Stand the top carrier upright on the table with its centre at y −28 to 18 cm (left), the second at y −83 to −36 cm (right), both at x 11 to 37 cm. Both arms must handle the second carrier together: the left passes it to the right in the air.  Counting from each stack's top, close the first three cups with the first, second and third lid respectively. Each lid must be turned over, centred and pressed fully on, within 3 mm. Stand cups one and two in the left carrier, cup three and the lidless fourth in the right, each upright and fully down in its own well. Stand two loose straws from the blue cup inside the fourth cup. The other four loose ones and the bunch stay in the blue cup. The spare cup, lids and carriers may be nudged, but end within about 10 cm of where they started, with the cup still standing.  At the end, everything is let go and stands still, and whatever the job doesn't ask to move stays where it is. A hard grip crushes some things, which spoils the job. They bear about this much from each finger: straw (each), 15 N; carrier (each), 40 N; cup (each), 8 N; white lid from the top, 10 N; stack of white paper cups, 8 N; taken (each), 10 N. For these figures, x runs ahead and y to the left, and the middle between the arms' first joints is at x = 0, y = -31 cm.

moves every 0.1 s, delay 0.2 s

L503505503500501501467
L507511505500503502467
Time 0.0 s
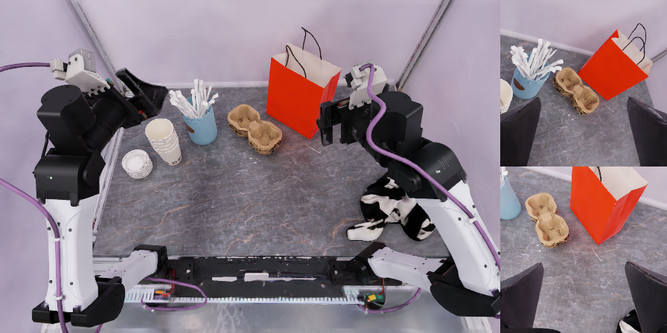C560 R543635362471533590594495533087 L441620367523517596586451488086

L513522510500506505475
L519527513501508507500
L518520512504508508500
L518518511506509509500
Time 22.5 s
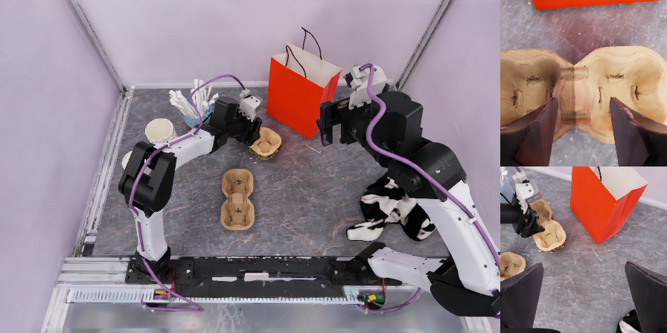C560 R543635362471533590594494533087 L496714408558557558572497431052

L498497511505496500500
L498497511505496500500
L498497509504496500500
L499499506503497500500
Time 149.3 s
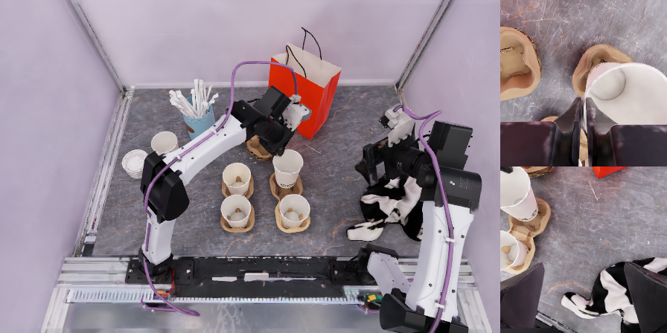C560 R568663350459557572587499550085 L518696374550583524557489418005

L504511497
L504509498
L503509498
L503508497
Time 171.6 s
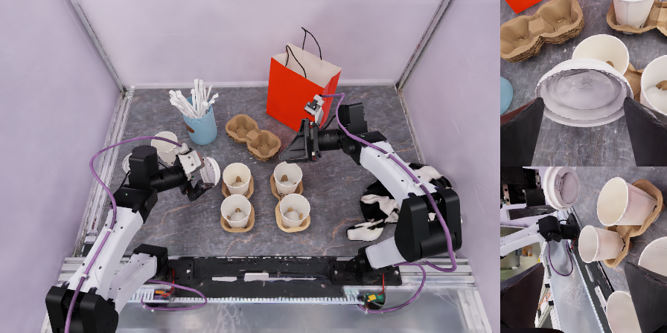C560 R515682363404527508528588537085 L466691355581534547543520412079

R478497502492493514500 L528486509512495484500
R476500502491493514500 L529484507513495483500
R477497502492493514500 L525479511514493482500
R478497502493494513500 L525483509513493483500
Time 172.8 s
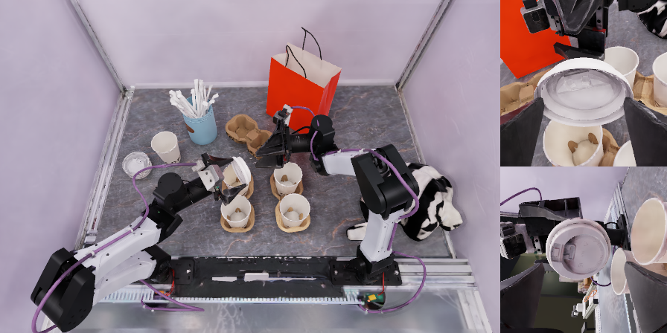C560 R497688366400497492496599515085 L487686354586499551550522416080

R490499497498500503500 L499500504502497497500
R492500498 L499501504501497498500
R494499500 L499501503501497498500
R496498502 L499498502
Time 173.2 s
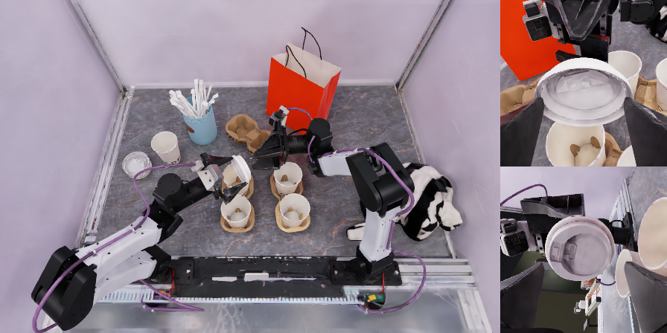C560 R495687364401495489493599514085 L487686354585497552552523417080

R496499503 L500496501
R496500503 L500498501
R497500503
R497500503
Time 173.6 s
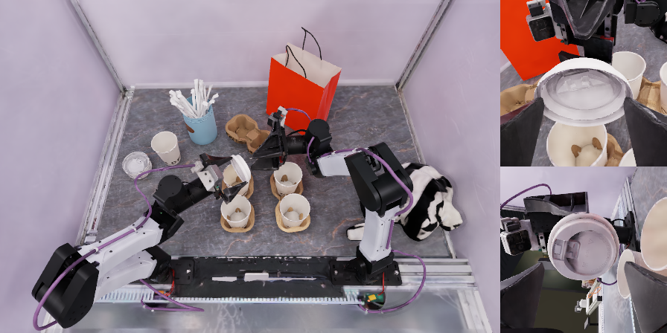C560 R494687363401494488492599514085 L487686355584495554554523419080

R497500504
R497501503
R498501502
hold
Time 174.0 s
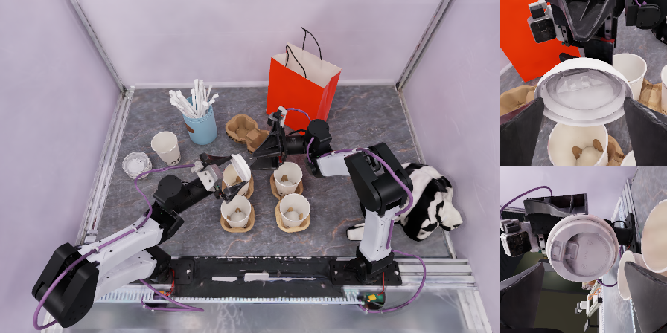C560 R494686363401494489492599513085 L487686355584494554554523419080

hold
hold
hold
hold
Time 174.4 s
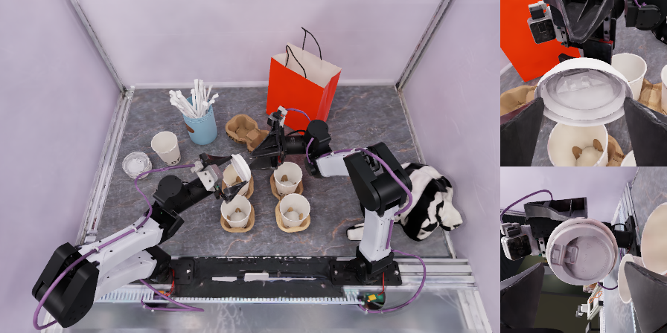C560 R493686364401493491492599513085 L487686355584494554554523419080

R499500498
R497500497
R494499495
R492498494
R490499493
R491499494
R493499495
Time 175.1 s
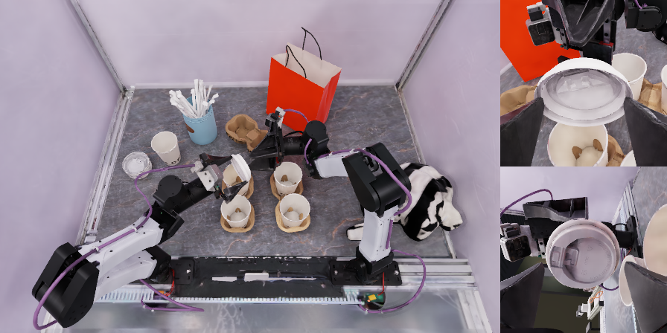C560 R492686363401493490492599513085 L487686355584494554554523419080

R494499496
R494499496
R494499495
R495499495
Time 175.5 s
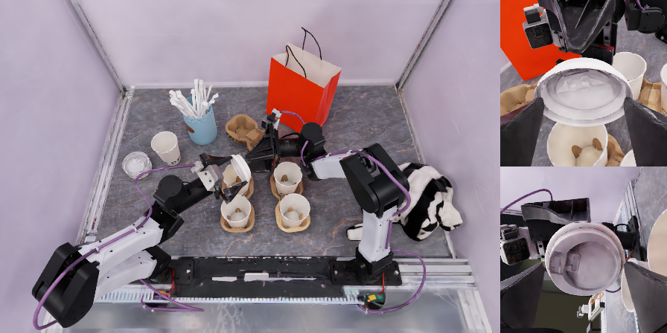C560 R489686361401493490491599512085 L487686355584495554554523419080

R496499496
R498499498
R500498499
R501498499
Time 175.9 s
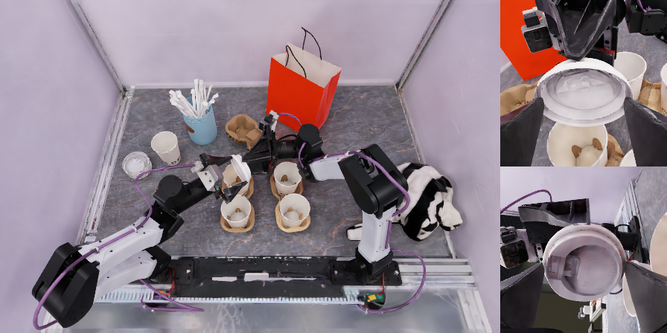C560 R487686360401493490492599511085 L487686355584495554554523419080

R501498498
R501498498
R501498498
R501496498
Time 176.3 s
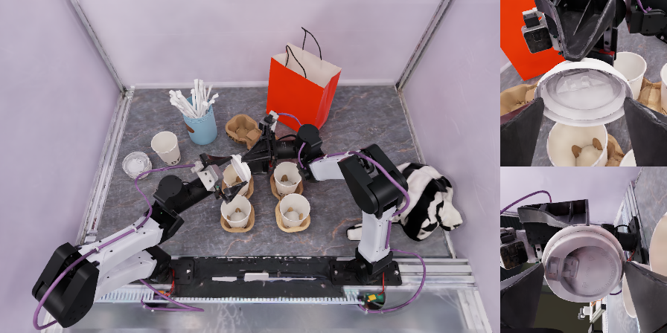C560 R487687360401493490492599511085 L487686355584495554554523419080

R501494499
R500495499
R500497500
hold
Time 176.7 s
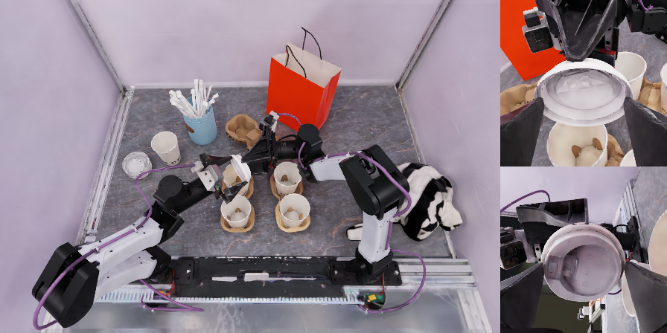C560 R487687360401494491493599512085 L487686355584495554554523419080

hold
hold
R500500500500499500489
R500500500500499500489
R500500500500499500491
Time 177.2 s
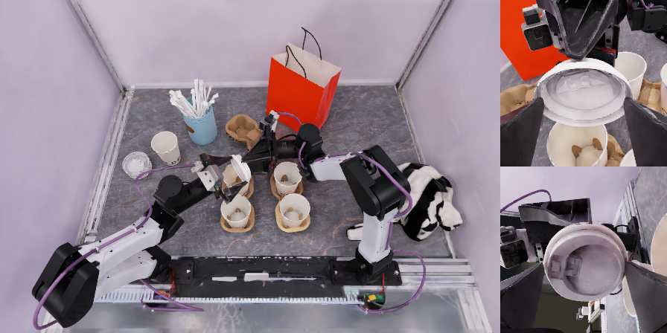C560 R487686360401494491492599513084 L487686355584495554554523419080

hold
hold
hold
R500499500500499500507 L500501500499500501487
L500501500500500501487
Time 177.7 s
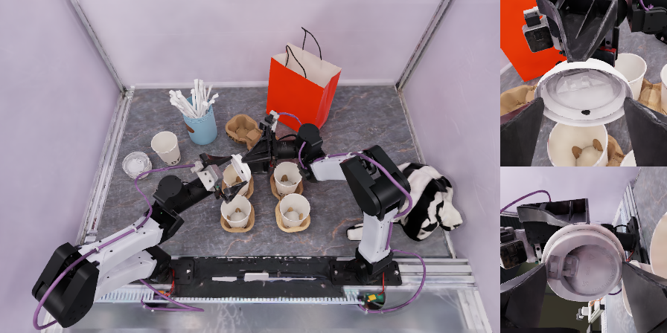C560 R487686360401494491493599512077 L487686355584494554554523419080

L500501500500500501489
L500497500
L500496500
L500500500500500500500
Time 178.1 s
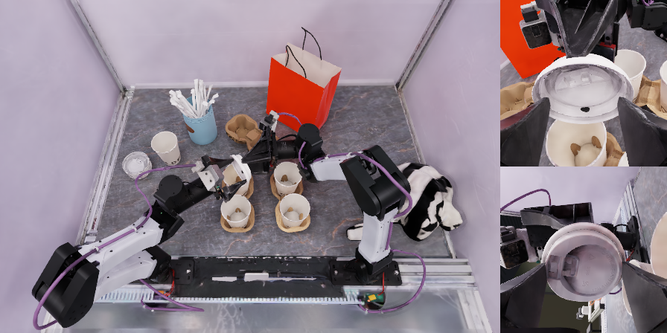C560 R487686360401494490493599513077 L487687355584496554554522419068

hold
hold
hold
hold
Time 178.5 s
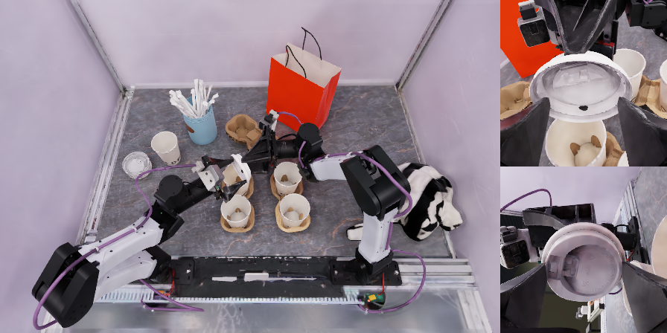C560 R487686360401494490492599513077 L487687355584496554554522419068

R502501503 L495500497
R505501504 L490500494
R508502506502500497500 L481500489
R510503507504499494500 L475501485
R507503506509499489500 L472506491495497502495
R504500502513498485500 L473513496489496504495
R502499497517497482500 L472521503482493505500
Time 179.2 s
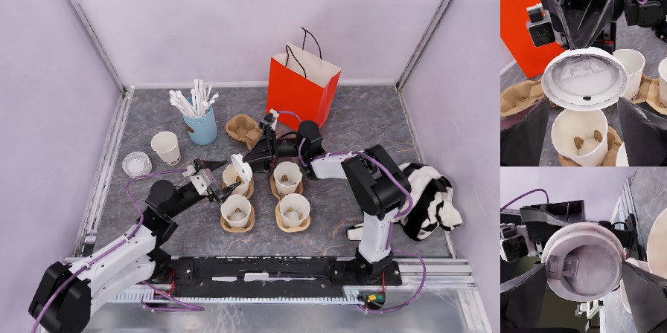C560 R488687361401497489495599513077 L481684352583493555555524420067

R502503495518497480500 L470523508477490506500
R501513493516497478500 L468517510475488505500
R501521490514498475500 L467509510475488504500
R501522489513498474500 L466508508475488503500
